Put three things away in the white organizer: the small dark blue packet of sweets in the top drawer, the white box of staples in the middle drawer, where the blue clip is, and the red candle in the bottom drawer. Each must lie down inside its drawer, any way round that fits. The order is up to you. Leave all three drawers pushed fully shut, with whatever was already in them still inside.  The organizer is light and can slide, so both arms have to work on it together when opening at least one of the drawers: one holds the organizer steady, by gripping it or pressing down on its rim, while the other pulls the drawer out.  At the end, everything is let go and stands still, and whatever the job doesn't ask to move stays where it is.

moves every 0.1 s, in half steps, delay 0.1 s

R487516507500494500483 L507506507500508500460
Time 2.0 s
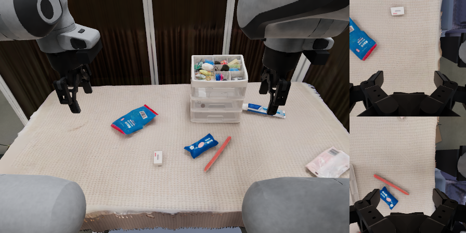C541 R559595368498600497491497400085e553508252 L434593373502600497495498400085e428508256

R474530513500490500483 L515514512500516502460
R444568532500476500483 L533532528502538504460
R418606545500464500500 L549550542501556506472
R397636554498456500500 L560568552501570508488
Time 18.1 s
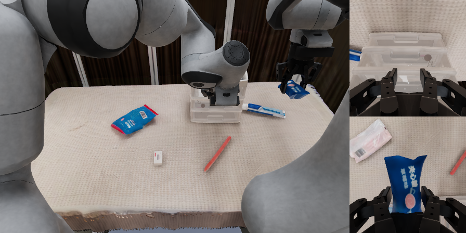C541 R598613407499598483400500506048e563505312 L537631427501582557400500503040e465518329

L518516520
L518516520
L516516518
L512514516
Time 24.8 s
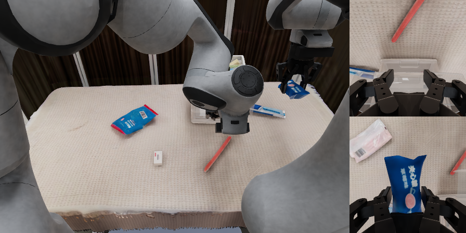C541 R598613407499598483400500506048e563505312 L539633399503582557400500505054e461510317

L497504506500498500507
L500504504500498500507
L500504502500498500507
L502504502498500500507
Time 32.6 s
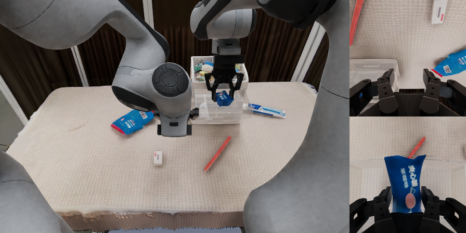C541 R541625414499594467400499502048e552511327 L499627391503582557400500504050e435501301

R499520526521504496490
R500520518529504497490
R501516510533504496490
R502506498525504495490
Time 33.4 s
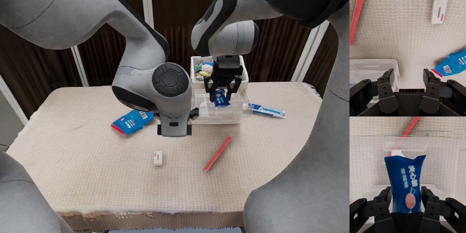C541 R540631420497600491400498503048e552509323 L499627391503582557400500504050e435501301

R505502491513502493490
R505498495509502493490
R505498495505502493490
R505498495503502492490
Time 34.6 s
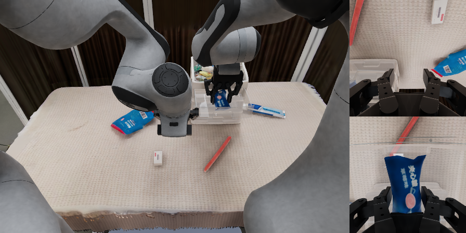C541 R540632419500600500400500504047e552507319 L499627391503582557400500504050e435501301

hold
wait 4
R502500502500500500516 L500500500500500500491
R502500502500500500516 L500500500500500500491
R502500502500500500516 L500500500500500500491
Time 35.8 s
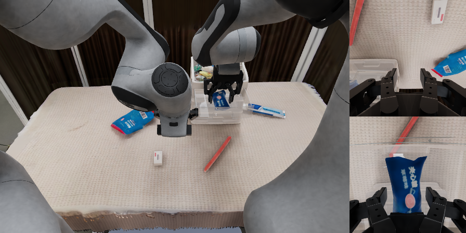C541 R540632419500600500400500504063e552507318 L498626391503582557400500504040e435501301

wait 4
R500488502
R500474502
R500442500
R500414498
R508386503
R513368510
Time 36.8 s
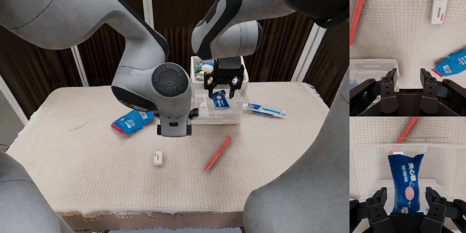C541 R540624420500600501400500505063e552505315 L498626391503582557400500504040e435501301

R536372533 L518500500
R558384553 L536500498
R581414578496496500500 L572500501
R595440598496494502500 L604502504
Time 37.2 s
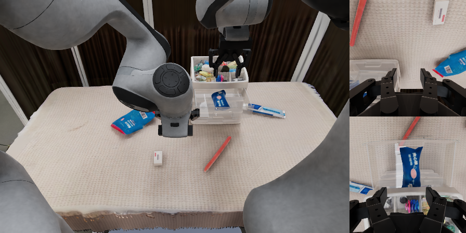C541 R544606423500600502400500506063e553503309 L499626391503582557400501505040e435501301

R596482606494494501500 L628506509500496504500
R590518609492492501500 L639516513499496506500
R569542599492492501500 L643524515499498508500
R552550587492494501500 L641530517497500508500
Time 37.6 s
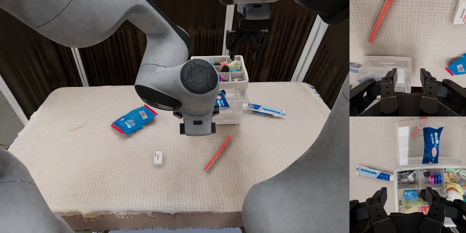C541 R561597437501600503400501506063e556506317 L516623389504581558400503503040e440501302

R531542564494494503500 L625532519497500506500
R519528547494494503500 L610532519497500506500
R507512527496494503500 L581530532497498508500
R498504516496494503500 L560526541497498508500
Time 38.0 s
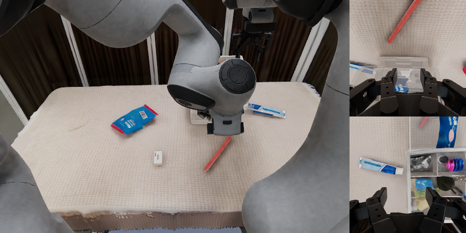C541 R568602445502600502400501505063e558511327 L531623389504581558400503503040e449504307

R495502509496494503500 L539524561497500508500
R493502505496494503500 L527522576499500506500
R493506505496494503500 L519522597499500506500
R493508505496494503500 L515524611497500506500
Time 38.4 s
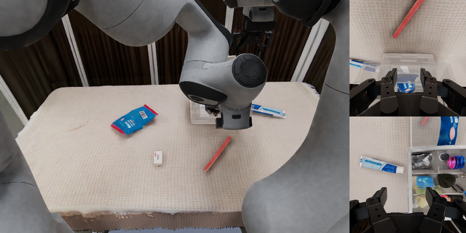C541 R568602446502600502400502505063e558512328 L537624394503581558400503502040e454506311

R493508507498496504500 L516526617495502505500
R493508507 L520528621496502503500
R491506505 L519528609
R492502503 L521530597
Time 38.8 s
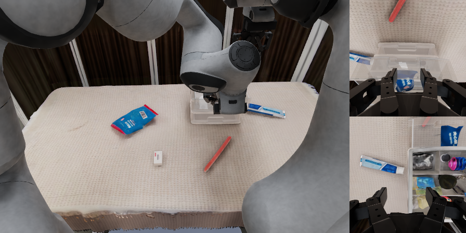C541 R568603447501600500400501502063e558513330 L537623410502581558400501501040e457509318

R494498501 L521530579
R496496500 L520530565
R498496498 L520530551
L519528541
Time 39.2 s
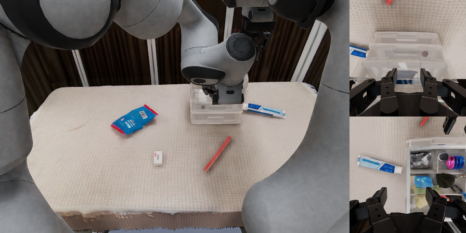C541 R567603447500600500400500502063e558513330 L537623420501581558400501501040e460512323

R500498496 L518528532
R500498496 L519528530
R500498496 L517526524
R500498496 L518526520
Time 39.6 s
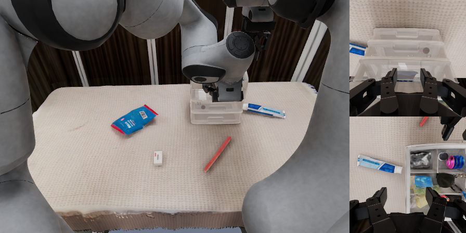C541 R567603447500600500400500503063e558513330 L538623423501581558400501501040e461514325

R500498496 L516526518
L516526516
L516526516
L514526516
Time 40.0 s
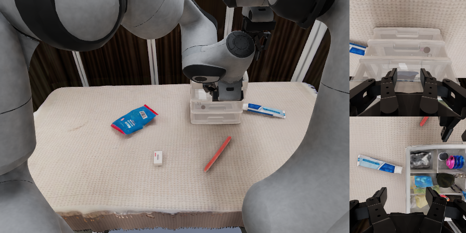C541 R567603447500600500400500503063e558513330 L538624424501582558400501501040e461514325

L511522511
L505512507
L502504502
L498496500
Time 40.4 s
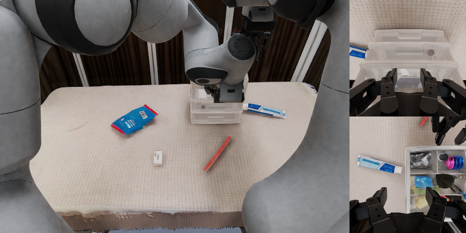C541 R567603447500600500400500503063e558513330 L540628426502582557400500502040e463517328

L496494500
L496494500
R500502498 L496494500
R500502498 L496494500
L496494500
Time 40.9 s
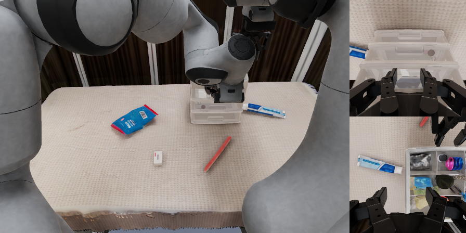C541 R567603447500600500400500503063e558513330 L540628426502582557400500502040e464517328

L496494500
L496494500
L496494500
R498516502500500500465 L496502485
R496532502500500500465 L495510471
R496546502500500500465 L496534465
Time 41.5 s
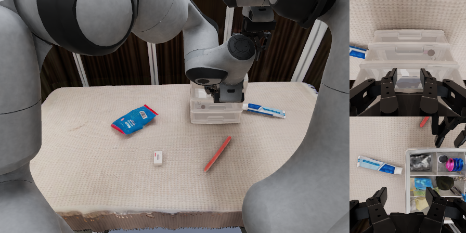C541 R567603446500600499400500503056e558513330 L540628426502582557400500502040e464517328

R495554505500500500479 L495560459
R497550508502500500494 L497586461
R496544514 L500600468
R496534516 L505590476
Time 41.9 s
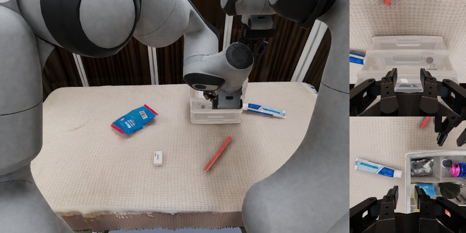C541 R567609445500600499400500503028e558513330 L539633423501582557400500503040e465518328

R496522516 L508582485
R496520516 L509570491
R496520516 L512548497
R496520516 L515534510
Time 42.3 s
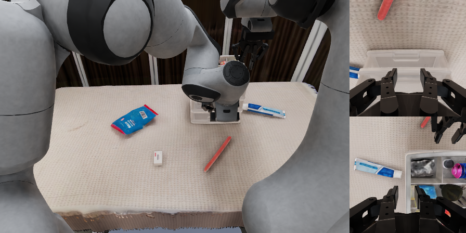C541 R567610445500600499400500503028e558513330 L537643421501583556400499503040e468521331

R496520516 L516524518
R496520516 L516518518
R496520516 L516518518
R496518516 L514520516
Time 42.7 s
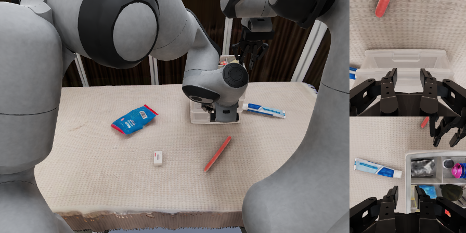C541 R567610445500600499400500503028e558513330 L538646423501583556400499502040e470523332

R496518516 L513520512
R496520516 L513522512
R496520516 L510522513
R496518516 L510520513
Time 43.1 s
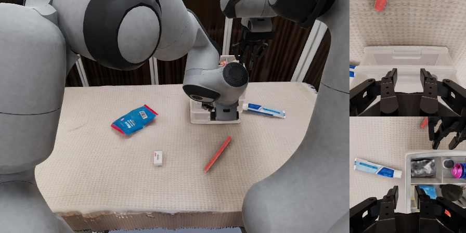C541 R567610445500600499400500503028e558513330 L538646425501582557400500502040e470524333

R496520516 L510520515
R496520514 L511520511
R496520514 L511520509
R497520512 L509522505
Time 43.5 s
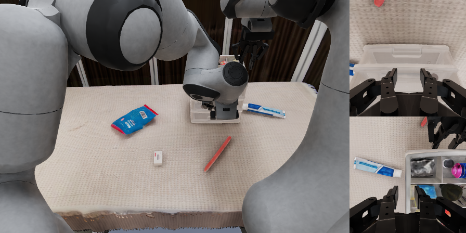C541 R567610445500600500400500503028e558513330 L538646427501582557400500501040e471525334

R497518512 L510520503
R499518512 L508518501
R499518512 L508512499
R501518512 L506506497
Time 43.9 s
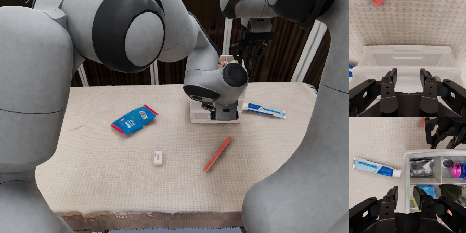C541 R567610445499600500400499503028e558513330 L539648428501582557400500502040e471526335

R501516510 L502498496
R503510510 L500494498
R503500506 L498494500
R502488502 L496496498
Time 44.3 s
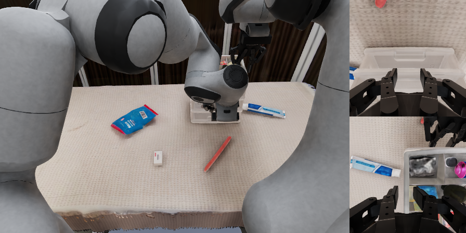C541 R567615447499600500400499503028e558514332 L540649428502582557400500503040e472527336

R502478502 L496496498
R502480500 L497496496
R503486494 L497496496
R501492490 L497496496
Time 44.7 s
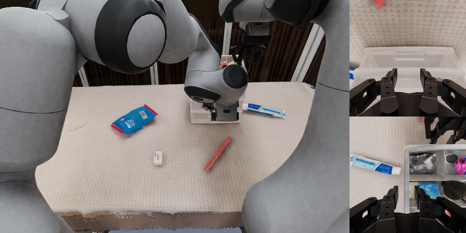C541 R567613448500600501400500503028e558515333 L540649428502582557400500503040e472527336

R501496490 L497496496
R501498490 L497496496
R503498494 L497496496
R503498494 L497496496
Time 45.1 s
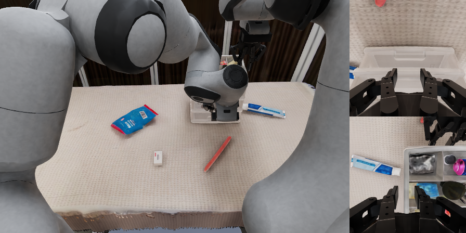C541 R567613447499600500400499502028e558515333 L540649428502582557400500502040e472527336

R502500496 L497498496
R502500496 L497498496
R500502496 L497500496
R500502496 L496500498
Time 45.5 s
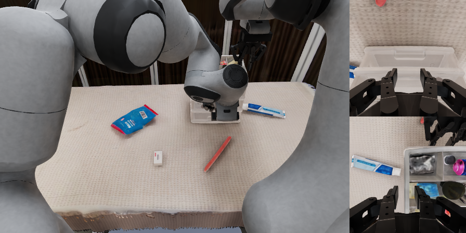C541 R567612447499600500400499503028e558514332 L540648428502582557400501502040e471527336

R500502496
hold
hold
hold
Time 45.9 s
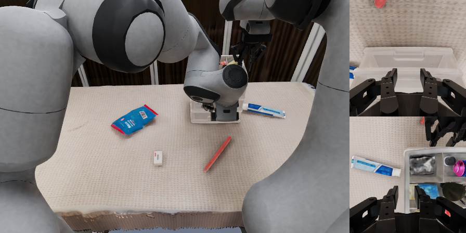C541 R567613447499600500400499503028e558514332 L539648428502582557400500502040e471527336

hold
hold
hold
R502502502500500498472 L500500500500500500521
R502502502500500498472 L500500500500500500521
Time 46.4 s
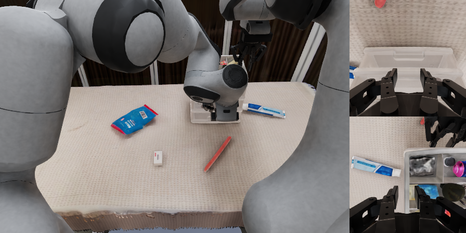C541 R567612446499600500400499503028e558514332 L539648428502582557400500502041e471527336

R502502502500500498472 L500500500500500500520
R502500502500500498487 L500500502500500500508
R500502502500498500495 L503494506
R500502502500500500495 L505490511
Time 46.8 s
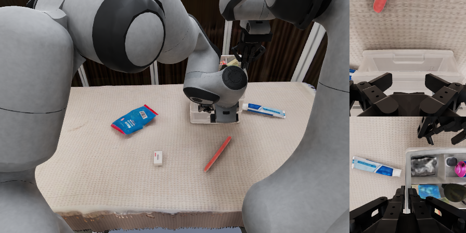C541 R567612446500600500400500503005e558514332 L539649427501583556400500502061e471526335

R500502504500500500495 L503496508
R500502504 L503504504
R496500502 L506508501
R496500502 L506508501
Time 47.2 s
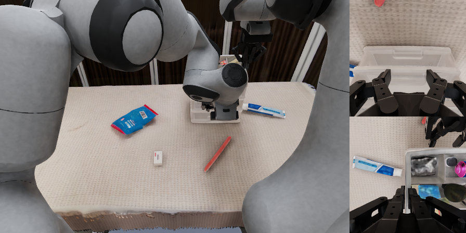C541 R567613447500600500400500503005e558514332 L539647428502582557400501502061e471526335

R496500502 L506508501
R496500502 L506508501
R496500502 L506508501
R496500502 L506508501
R496500502 L506508501
R496500502 L506508501
R496500502 L505508489
R496500502 L505508474
R496500502 L505506442
R496500502 L502502414
